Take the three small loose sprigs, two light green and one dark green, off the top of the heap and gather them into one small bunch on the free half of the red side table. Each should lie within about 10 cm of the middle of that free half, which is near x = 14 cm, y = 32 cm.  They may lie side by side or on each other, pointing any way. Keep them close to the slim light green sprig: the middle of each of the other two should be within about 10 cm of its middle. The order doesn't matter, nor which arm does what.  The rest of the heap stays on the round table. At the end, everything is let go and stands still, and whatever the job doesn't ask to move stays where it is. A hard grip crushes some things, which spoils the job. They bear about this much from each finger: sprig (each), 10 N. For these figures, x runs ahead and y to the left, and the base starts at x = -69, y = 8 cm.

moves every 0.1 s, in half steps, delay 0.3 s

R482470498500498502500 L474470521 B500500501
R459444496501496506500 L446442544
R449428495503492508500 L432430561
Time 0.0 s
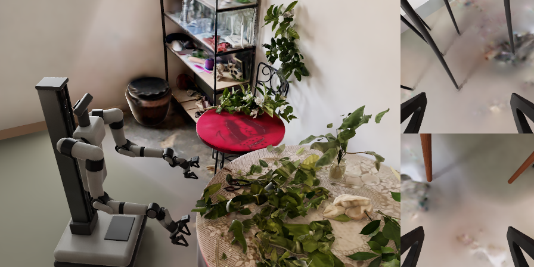C535 R488905585573565479490480403089e369855607 L500908725575566506489520403089e380855729

R443440492503492510500 L424444562
R443440492501494510500 L423446552
R445436498503494510500 L427438552
R451434497503492508500 L431434550
R455432493503492508500 L436432545
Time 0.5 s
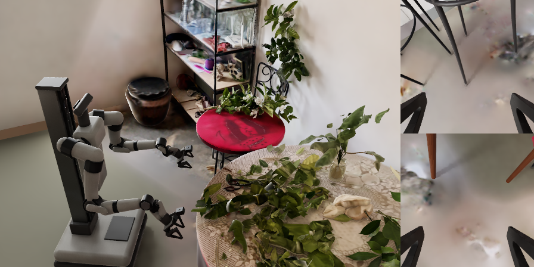C535 R478888585571568482494480402089e363855602 L487890737575565506490521403089e369856737

R459432490503494508500 L442426544
R463426488503494508500 L448422542
R469424489503494506500 L456416539500498502500
R476416486500494504500 L462414536498494504500
R478416486503492506500 L471408533496492504500
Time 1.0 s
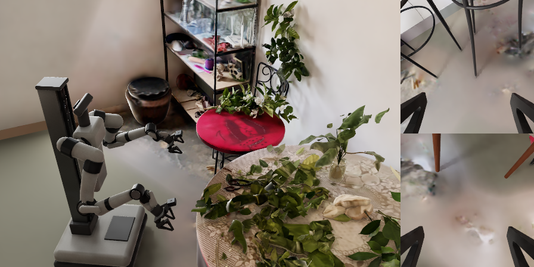C535 R467870582567573487500483401089e359851594 L473870750575566507491521403089e360853745

R480414484503490508500 L480398538502490502500
R482414482503490510500 L486394536502490500500
R481412472501492510500 L488394535502490500500
R478408466501494510500 L492390535500490500500
R482406466499494508500 L494390541500488502500
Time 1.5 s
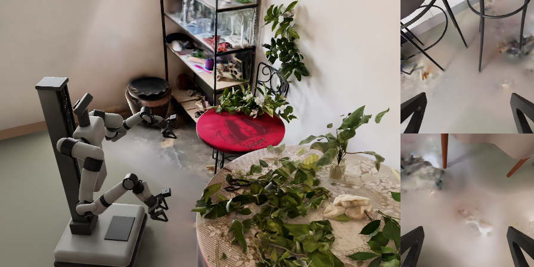C535 R461848580563577496509488401089e361838581 L465844758573568509497516401089e363844755

R485412473501494510500 L490390543502496498500
R491442487503496506500 L493426525502496500500
R497466492 L497468506501492506500
R491460493502496504500 L495456513498496504500
R489468493503496506500 L493454513499492506500
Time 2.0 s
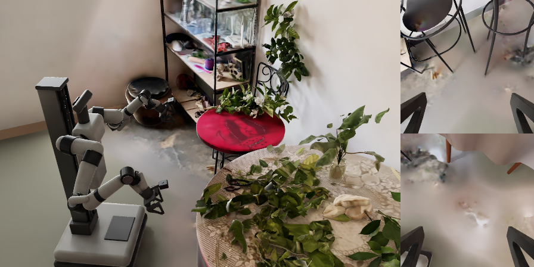C535 R458830573559580498513488402089e360818570 L463822766574566513502516401089e367832760

R492438485501496506500e481392476 L493422527502494500500
R493458489e478402480 L493450513501492506500
R490440481501498506500 L493428525500494500500
R491460487 L495452515500494504500
R495478492e479424492 L495468511501490506500
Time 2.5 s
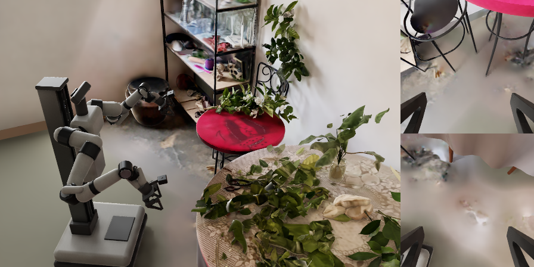C535 R457821571557582501516490402089e356799566 L462811769573567514506514401089e366819760

R493462491502496504500e481406488 L493450515500496504500
R489466489503496506500 L491452513498492504500
R492440483503496506500 L493424527500494500500
R493458491 L495450513499492506500
R490440481501498506500 L493428527500494502500
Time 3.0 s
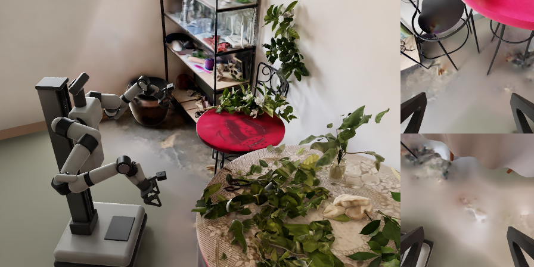C535 R456813569555583504518492402089e352781564 L461801772571568516510513401089e366807759

R493458491 L493450515500494504500
R497474492e490428497 L495468511501492506500
R495458490502496504500e489418495 L493452515498494504500
R487470489503498506500 L493452511498492504500
R490440483503496506500 L493424527500494500500
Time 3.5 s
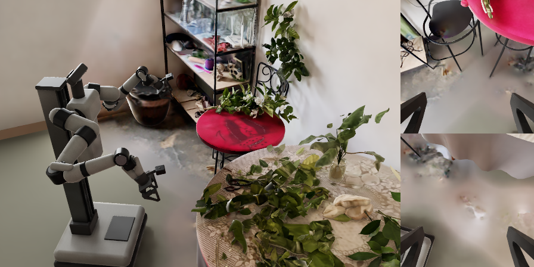C535 R455803566554584506520493402089e351765563 L460791776570569518513512402089e365794760

R493458489 L493450513499492506500
R492440483503496506500 L491426527500494500500
R495456490 L494450515500494504500
R495476492 L495468509501492506500
R495456488500498502500 L495450515500494504500
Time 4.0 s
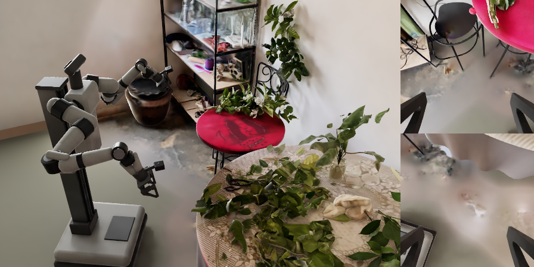C535 R453794563550586509523497403089e349750562 L459777779569569520517511402089e365782759

R489468491 L493452511498492504500
R492440485503496506500 L493424527500494500500
R495452488 L494448515499492506500
R492440483501496506500 L492442519500494502500
R493458491 L495464509501494506500
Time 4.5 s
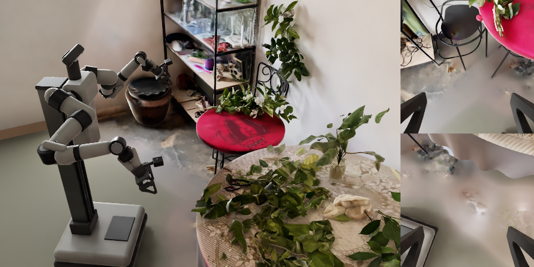C535 R452785561548587511525499403089e348737562 L458767783568570521521509403089e364771758

R492442485502498504500 L493456513499492506500
R495458490 L495470511498494504500
R495478494 L497482506
R498492498 L496494502
R496502498
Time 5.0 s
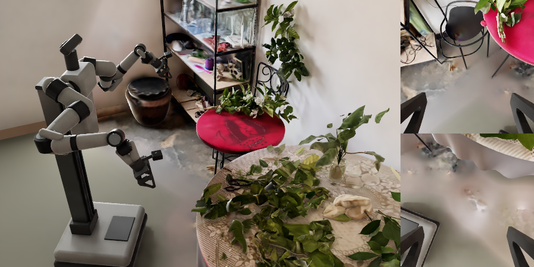C535 R451774558547587513527500404089e348726562 L457758785566571523524509403089e364761758

R496504498 L498502504
R498504500 L498502504
L498502502
hold
hold
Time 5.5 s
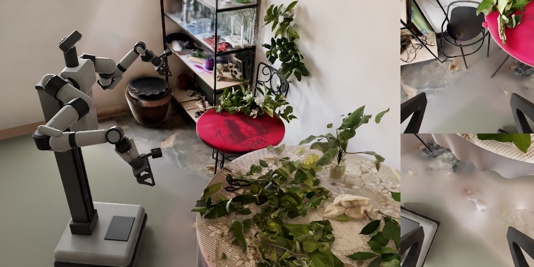C535 R451774558546588513527500404089e348723562 L457757785566571523525509403089e365759757

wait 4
B505499501
B510498502
B514497503
B518496503
B519495503
B519494503
B520494503
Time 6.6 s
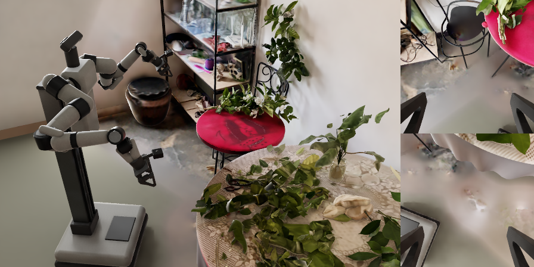C535 R454774557546588513527500404089e351723561 L460758784566572524525509404089e367759756

B520494504
B520495504
B520495504
B519495504
B519495503
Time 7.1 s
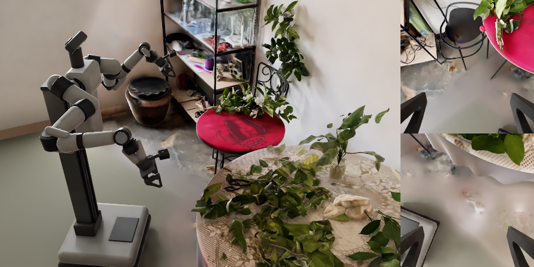C535 R460774556546588513528500404089e357723559 L465758783565572524525509404089e372759755

B519495504
B519495504
B520494504
B520494504
B520494503
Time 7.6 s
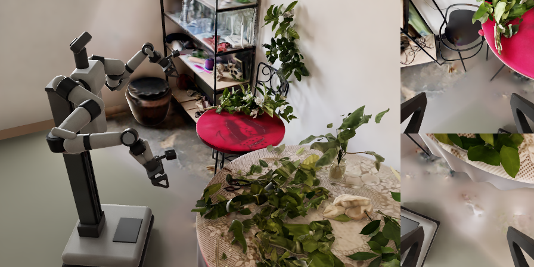C535 R467774555546588514529500404089e364723557 L469758782565572525526509404089e377759753

B520494503
B519495503
B519495504
B519495504
B519495504
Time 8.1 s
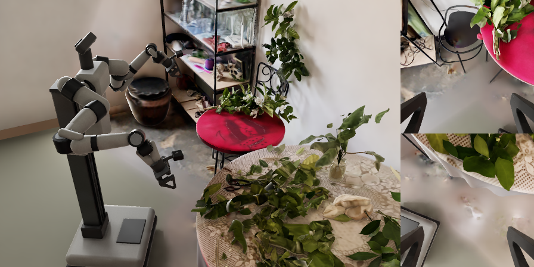C535 R474774554546588514530500404089e371723555 L475758781565572525527509404089e382759751

B520495504
B520494504
B520494503
B519494503
B519495504
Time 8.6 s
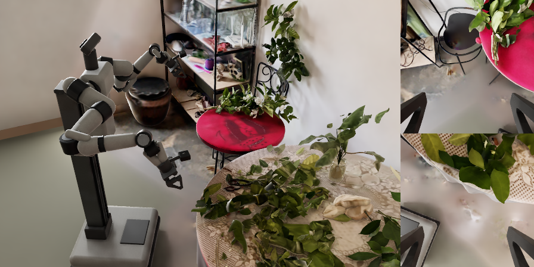C535 R481774553546588515531500405089e378723553 L479758780565572526528509404089e387759749

B519495504
B519495504
B520495504
B520494503
B520494503
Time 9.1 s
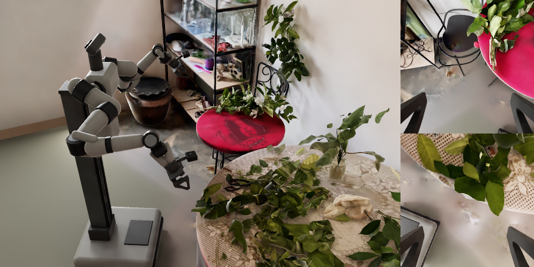C535 R489774552546588515532500405089e386723551 L485758779564572527529509405089e393759747

B520494503
B519495504
B519495504
B519495504
B519495504
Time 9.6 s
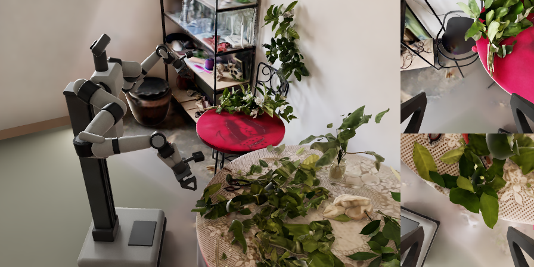C535 R495774551545588515532500405089e392723550 L489758778564572527530509405089e398759746

B519494503
B520494503
B520494504
B520495504
B520495504
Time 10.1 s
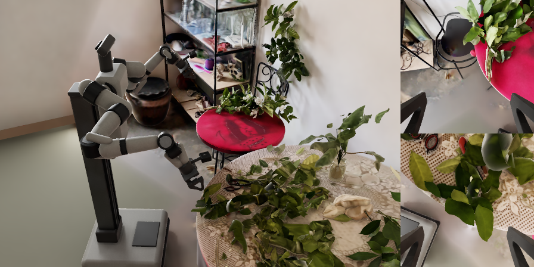C535 R503774551545588516533500406089e400723548 L495758778564572528531509405089e404759744

B519495504
B519494503
B519494503
B519494504
B520495504
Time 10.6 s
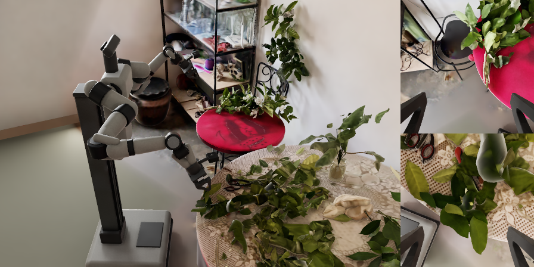C535 R510774550545588516534500406089e407723546 L499758777564572528532509406089e408759743

B520495504
B520495504
B519495503
B519494503
B519494503
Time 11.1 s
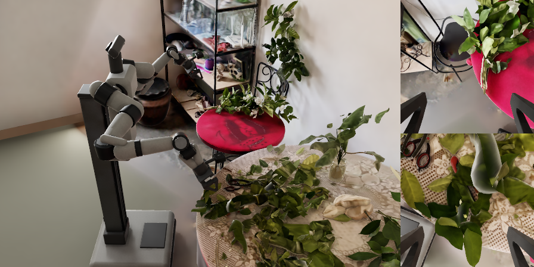C535 R517774550545588517535500406089e414723545 L504758777563572529533509406089e414759741

B519494504
B519494504
B519495504
B519495504
B520495503
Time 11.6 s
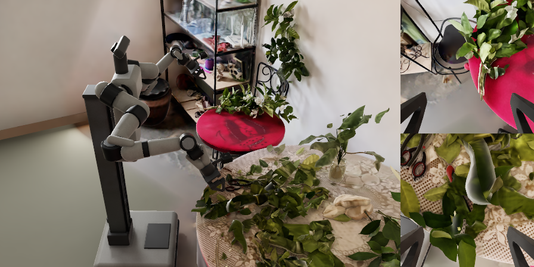C535 R524774549545588517536500407089e422723543 L509758776563572530534509406089e420759740

B520495503
B520494504
B520494504
B519494504
B519494504
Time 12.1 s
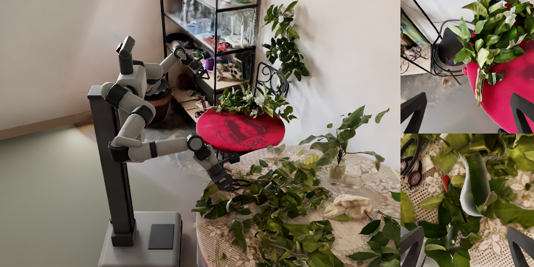C535 R531774549545588517537500407089e428723542 L514758775563572530534509407089e424759738

B519495503
B519495503
B519495504
B519495504
B520494504
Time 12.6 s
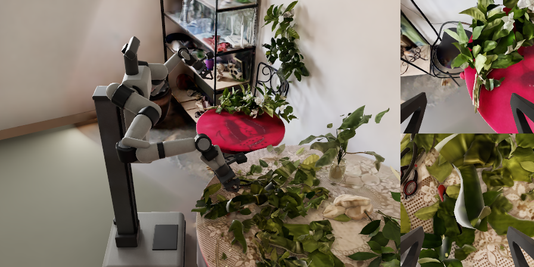C535 R538774548545588518538500407089e435723541 L519758775563572531535509407089e430759737

B520494504
B520494504
B519494503
B519495503
B519495503
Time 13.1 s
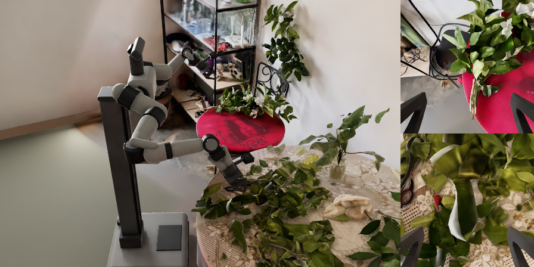C535 R545774548544588518539500408089e442723539 L524758774562572531536509407089e435759736

B519495504
B519495504
B519494504
B519494504
B520494504
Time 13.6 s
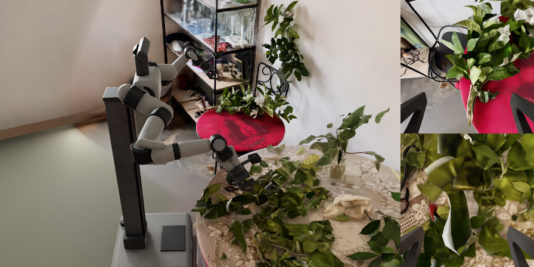C535 R553774548544588519539500408089e450723538 L529758774562572532537509408089e441759734

B520494504
B520495504
B520495503
B519495503
B519494503
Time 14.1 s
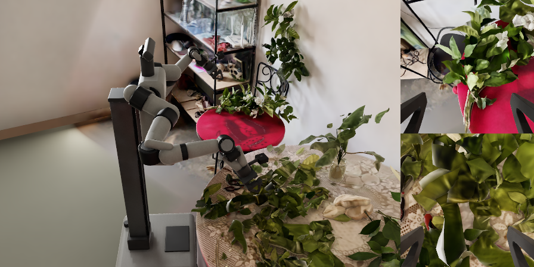C535 R559774548544588519540500408089e457723537 L534758773562572532538509408089e446759733

B519494504
B519494504
B519494504
B519495504
B519495504
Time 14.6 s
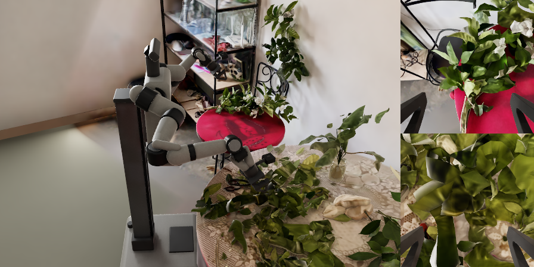C535 R566774547544588520541500409089e464723536 L539758773561572533539509408089e451759732

B519495503
B520494503
B520494504
B520494504
B520494504
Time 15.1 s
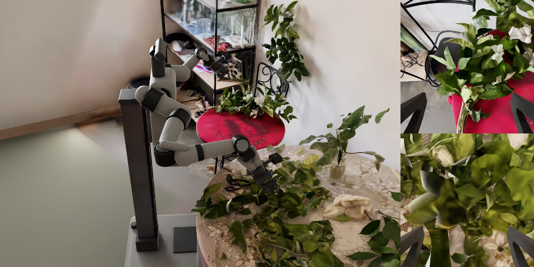C535 R574774547544588520542500409089e472723535 L544758773561572534540509409089e457759731

B519495504
B519495503
B519495503
B519494504
B519494504
